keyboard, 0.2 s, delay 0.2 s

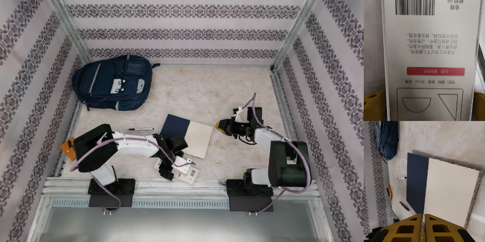R 168 853 456, -80 48 36, 48 87 -8, 0. L -31 939 281, 27 95 -13, -41 -1 -91, 78. Camera 954, 0 87 49, 100 0 0

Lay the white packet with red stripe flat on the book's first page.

L> d4 r19 w7 q4 x6
